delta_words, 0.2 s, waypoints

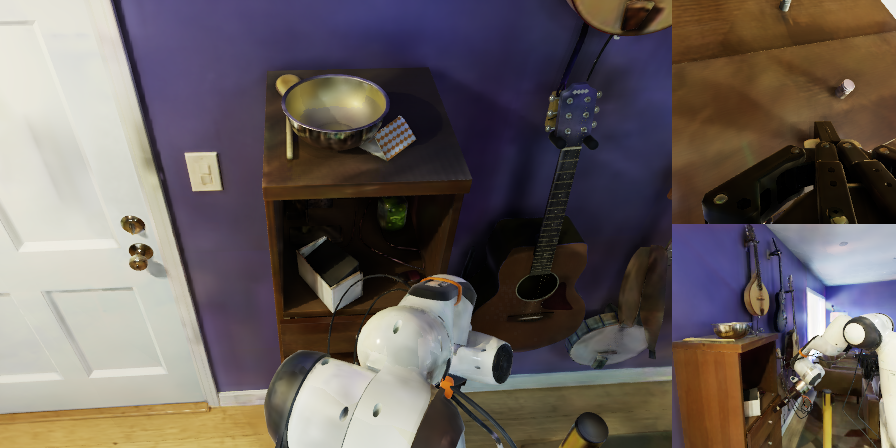R 112 1022 736, -54 58 61, -84 -41 -35, 0. Camera 1212, 1 69 73, 100 -1 0

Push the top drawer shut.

R down 5 away 7 tipaway 0
